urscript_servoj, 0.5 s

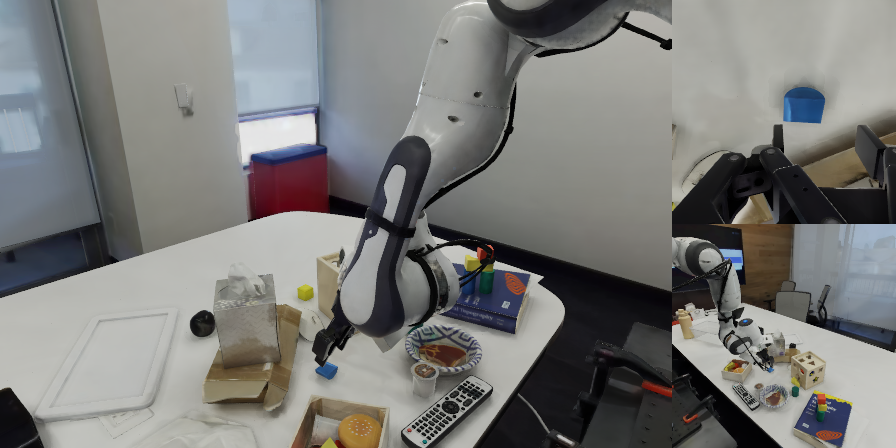R joints -6 54 7 -119 11 197 -19, 619 4 67, 40 3 -92, -5 100 1, 55. Camera 154 534 599, 60 -71 -36, -77 -64 -2
servoj([-0.0971, 0.9467, 0.1258, -2.0778, 0.2007, 3.4456, -0.3232])
rq_move(94)

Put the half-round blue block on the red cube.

servoj([-0.0895, 0.9804, 0.1185, -2.0550, 0.2156, 3.4801, -0.3193])
rq_move(93)
